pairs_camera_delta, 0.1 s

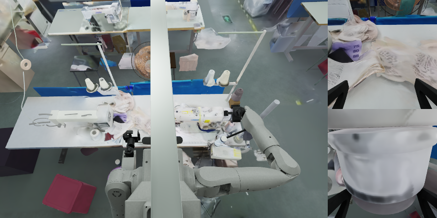R 571 42 1423, 0 11 99, -1 -99 11, 90. L -262 190 1443, -3 -64 77, 100 -3 2, 89. Camera 1471, -1 -51 -86

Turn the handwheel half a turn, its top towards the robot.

R: position x=-1 y=+7 z=+2 rotation rx=+9.6 ry=-0.1 rz=-0.5 grip=-3 | L: position x=+0 y=+0 z=+0 rotation rx=+0.0 ry=+0.0 rz=-0.1
